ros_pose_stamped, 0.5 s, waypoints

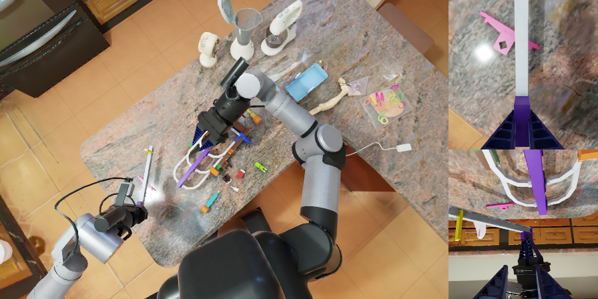R 393 -64 184, -21 75 -63, -96 -27 1, 28. L 302 225 93, 21 -12 -97, -53 -85 -1, 14. Camera 223 -84 960, 15 -7 -99, -43 -90 0
right_pose: {position: {x: 0.3930, y: -0.0639, z: 0.1836}, orientation: {x: -0.718, y: 0.547, z: 0.344, w: 0.257}}
right_gripper: {position: 0.0284}
left_pose: {position: {x: 0.3021, y: 0.2246, z: 0.0931}, orientation: {x: 0.954, y: -0.276, z: 0.117, w: 0.031}}
left_gripper: {position: 0.0139}

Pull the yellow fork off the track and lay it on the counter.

right_pose: {position: {x: 0.3933, y: -0.0645, z: 0.1849}, orientation: {x: -0.718, y: 0.548, z: 0.344, w: 0.258}}
right_gripper: {position: 0.0293}
left_pose: {position: {x: 0.3174, y: 0.1968, z: 0.1118}, orientation: {x: 0.891, y: -0.433, z: 0.122, w: 0.058}}
left_gripper: {position: 0.0000}
